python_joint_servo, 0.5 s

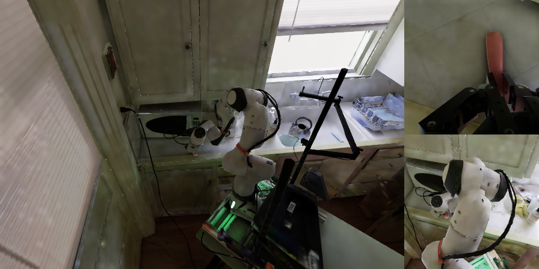R joints -65 33 43 -135 -122 158 -70, 512 -134 17, 43 -22 -88, -42 -91 1, 15. Camera -270 655 1197, 48 -55 -69, -76 -65 0
arm.servo_j([-1.135, 0.574, 0.757, -2.351, -2.124, 2.753, -1.215])
arm.gripper.move(0.015)

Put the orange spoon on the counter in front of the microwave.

arm.servo_j([-1.117, 0.612, 0.756, -2.304, -2.163, 2.741, -1.190])
arm.gripper.move(0.000)
